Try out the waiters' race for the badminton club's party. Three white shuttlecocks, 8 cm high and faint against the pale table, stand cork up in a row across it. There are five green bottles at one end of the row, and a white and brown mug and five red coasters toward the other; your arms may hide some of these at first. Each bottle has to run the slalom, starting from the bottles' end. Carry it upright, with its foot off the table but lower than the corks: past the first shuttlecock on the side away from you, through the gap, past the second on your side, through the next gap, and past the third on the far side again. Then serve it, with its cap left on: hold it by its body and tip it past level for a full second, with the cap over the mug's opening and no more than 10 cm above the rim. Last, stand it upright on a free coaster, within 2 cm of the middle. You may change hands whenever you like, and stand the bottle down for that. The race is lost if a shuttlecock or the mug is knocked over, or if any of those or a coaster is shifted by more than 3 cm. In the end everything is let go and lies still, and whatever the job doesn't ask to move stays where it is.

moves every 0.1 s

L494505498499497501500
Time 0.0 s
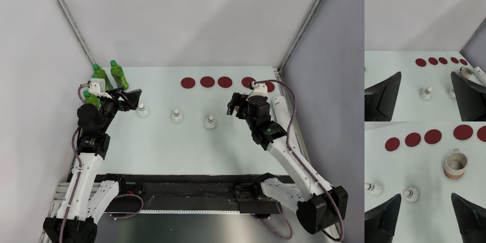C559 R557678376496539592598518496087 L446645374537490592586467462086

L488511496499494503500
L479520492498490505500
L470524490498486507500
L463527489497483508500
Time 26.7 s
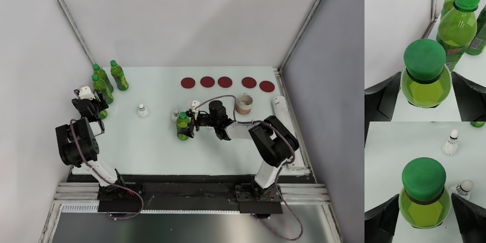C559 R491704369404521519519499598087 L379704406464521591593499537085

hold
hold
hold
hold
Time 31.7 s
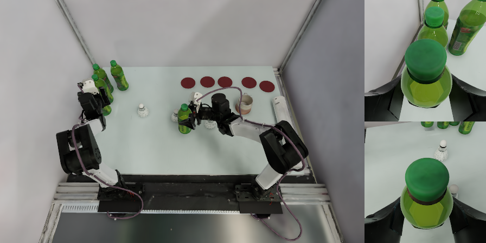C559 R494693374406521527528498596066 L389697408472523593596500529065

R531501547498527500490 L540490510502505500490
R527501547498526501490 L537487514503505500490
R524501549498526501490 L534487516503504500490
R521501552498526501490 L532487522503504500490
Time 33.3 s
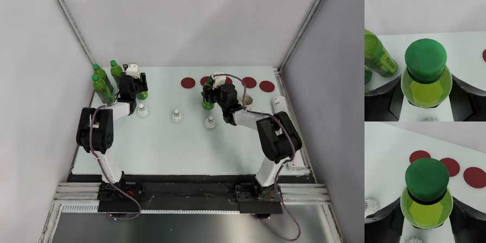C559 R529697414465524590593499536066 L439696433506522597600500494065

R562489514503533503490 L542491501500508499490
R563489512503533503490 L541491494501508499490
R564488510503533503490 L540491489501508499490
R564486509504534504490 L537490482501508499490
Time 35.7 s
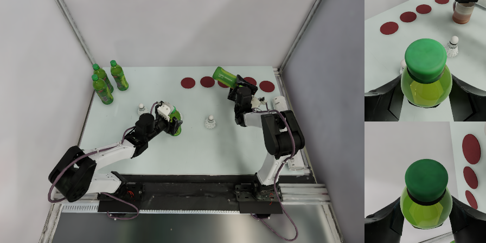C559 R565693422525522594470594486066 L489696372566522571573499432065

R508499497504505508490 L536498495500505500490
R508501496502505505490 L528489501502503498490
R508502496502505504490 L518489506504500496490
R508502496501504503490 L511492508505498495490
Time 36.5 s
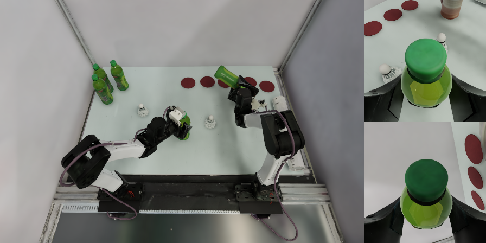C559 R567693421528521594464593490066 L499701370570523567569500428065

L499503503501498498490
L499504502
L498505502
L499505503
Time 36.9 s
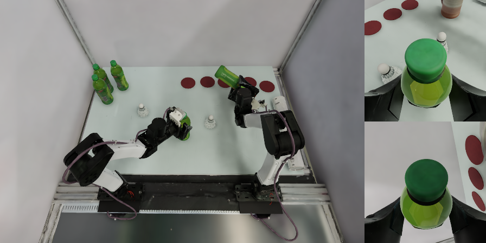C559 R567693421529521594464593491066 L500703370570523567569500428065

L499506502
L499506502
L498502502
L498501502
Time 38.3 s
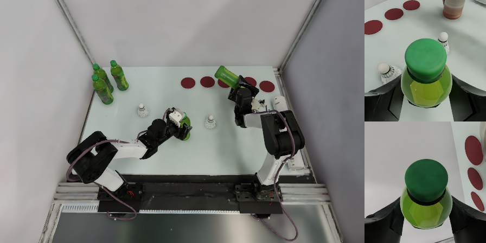C559 R567693421529521594467594489066 L499704371570521569570500429065

R500500500489492459490
R501498500485489444490
R502494501482486432490
R502486502482485425490
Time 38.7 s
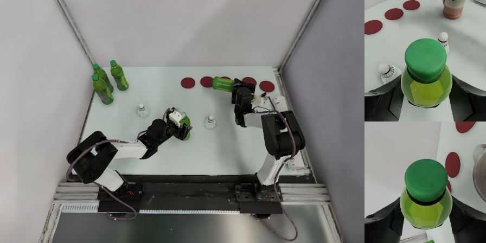C559 R566697420528524593516594471066 L499704371570521569570500429065

R502480503484484427490
R502482502484485429490
R492485507488486444490
R480486513492486458490
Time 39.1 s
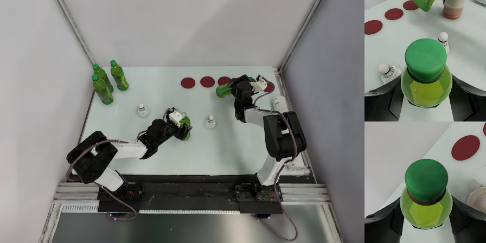C559 R567695421528523593566566464066 L499704371570521569570500429065

R468485519495485470490
R462488524497484476490
R458497525496483478490
R457503525495482478490
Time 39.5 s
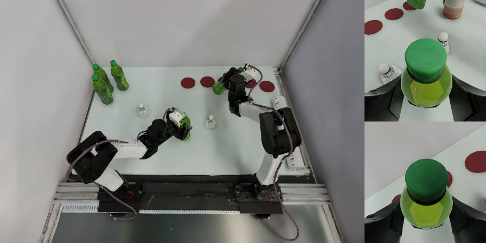C559 R556690429518519597586545475066 L499704371570521569570500429065

R456502524495482479490
R455498525497482479490
R455495524498482480490
R455495524499482480490
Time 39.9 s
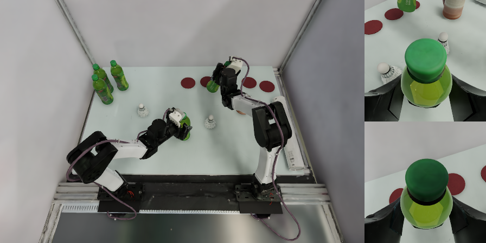C559 R546690436507519598594530487066 L499704371570521569570500429065

R455497523499482480490
R455498523500482480490
R454499523500481481490
R453498523500481482490
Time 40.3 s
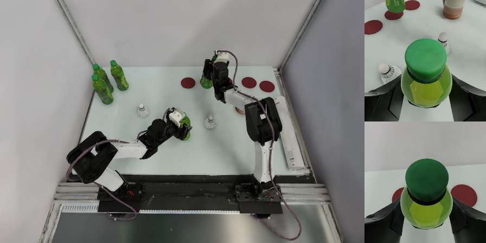C559 R532688445493519598599513505066 L499704371570521569570500429065

R454497522501482484490
R454497522501483488490
R453498521500483491490
R454500521500484494490
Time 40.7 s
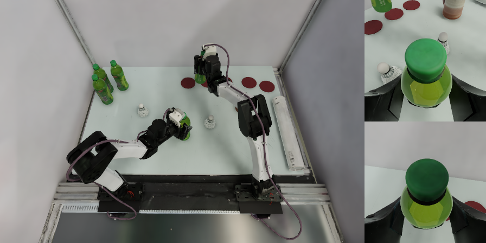C559 R520687453480519596598503520066 L499704371570521569570500429065

R454504520499484495490
R454508519499484496490
R455510518498484497490
R464519512498487497490
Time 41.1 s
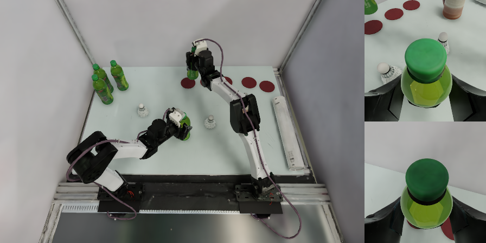C559 R509688461469518593595502532066 L499704371570521569570500429065

R474525505498490497490
R482528500498493497490
R486522501499494498490
R489513501501495499490
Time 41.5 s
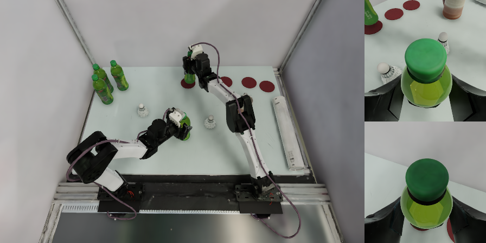C559 R505698462464523590593501537066 L499704371570521569570500429065

R490506501503496500490
R491499501504497500490
R492498501505498501490
R492499501504498500490
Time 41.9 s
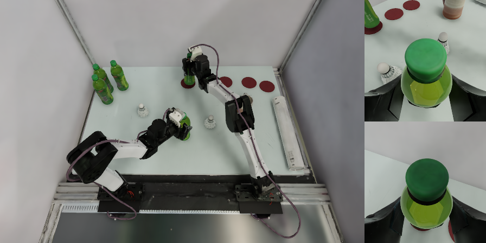C559 R504700462463523590593501538066 L499704371570521569570500429065

R492503501504498500490
R493508500503498500490
R493511500502498500490
R493511499
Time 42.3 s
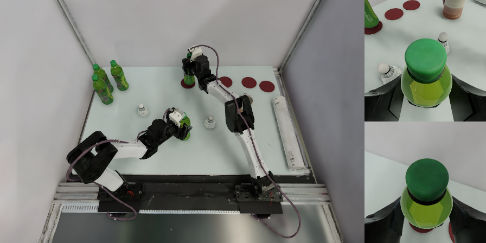C559 R504700463463522590593501538066 L499704371570521569570500429065

R493510499
R493507499
R493505499502498500490
R493504499502498500490
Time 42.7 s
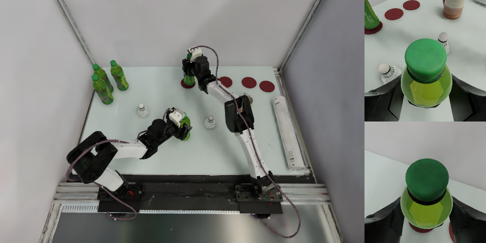C559 R504701463463522590593501538066 L499704371570521569570500429065

R493505499502498500490
R494505499
R495505499
R498502499
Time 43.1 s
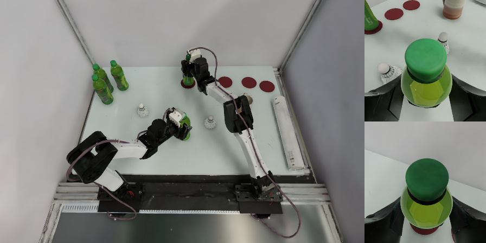C559 R503702463462520590592501539066 L499704371570521569570500429065

hold
hold
hold
hold
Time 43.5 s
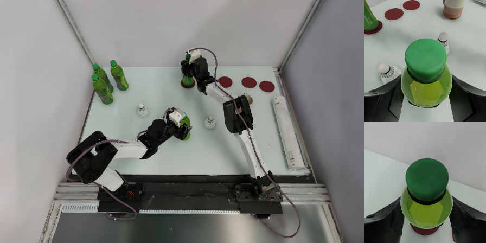C559 R502702463461520590592500540066 L499704371570521569570500429065

R501501500499500499521 L500501500500500500521
R501500500499500499521 L500501500500500500521
R501501500499500500521 L500501500500500500521
R502503499
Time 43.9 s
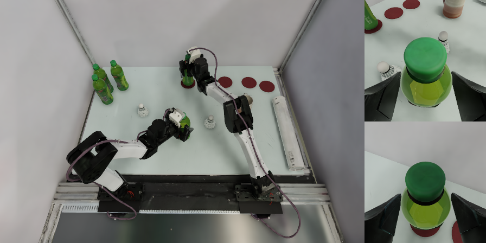C559 R502701463461518590592500540086 L499705370569522569570500429085

R502505499
R501505498
R501505498
R504500493 L495496495
R507496487 L489493489
R511487478 L480487479
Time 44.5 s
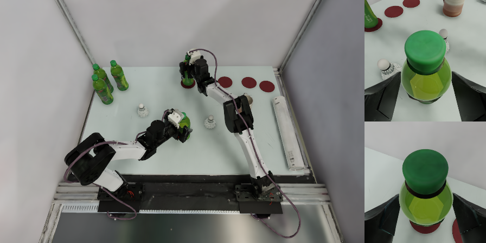C559 R503706461461523589592500540086 L497704369569522568570500429085

R513471471 L475481474
R514451468504499502500 L468483474500499500500
R514441468507498503500 L464490477499497501500
R512446466508495504500 L458501484497495503500
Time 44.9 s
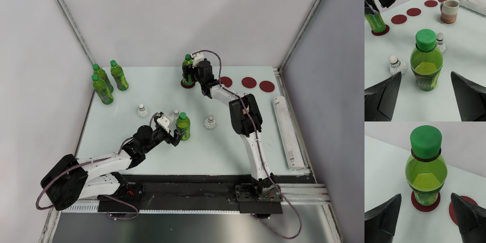C559 R507700450460526588591501541086 L488695361570515570571500429085

R510460463507493503500 L454509491495492504500
R509476460505489502500 L451512500494490505500
R509485459504487501500 L452513504494490505500
R509486459504486501500 L454514509494490504500
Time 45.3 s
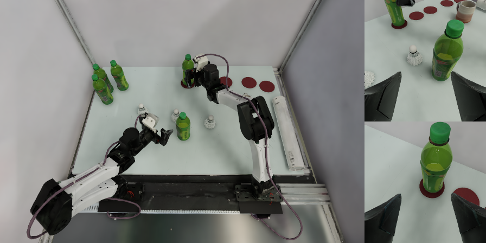C559 R509696437452526584587501550086 L473693362560515578579499439085

R511484459505485502500 L456516511494490504500
R511482459506485502500 L459515513495490504500
R510483459507484502500 L461512515496490503500
R509485458506483502500 L461508517497490503500
